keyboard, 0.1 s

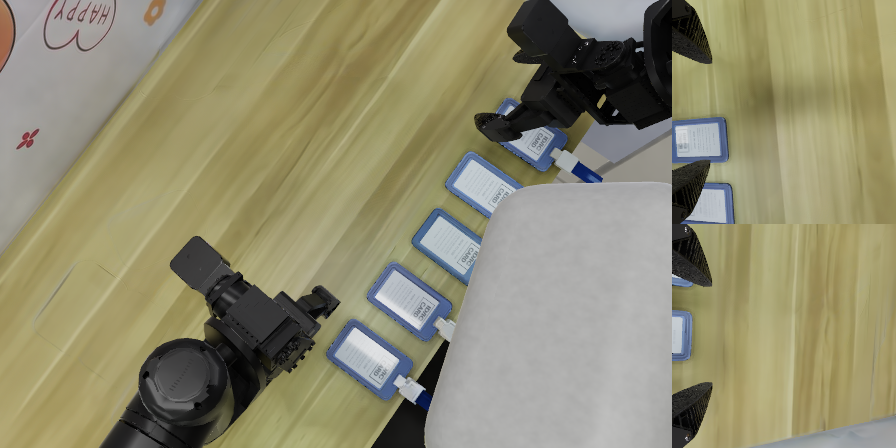R 214 927 331, -39 87 30, 55 -5 83, 92. L -48 935 -13, 11 99 -9, 67 -1 75, 92. Camera 1020, 0 99 15, 100 0 0

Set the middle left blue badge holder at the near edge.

L> d2 f1 s1
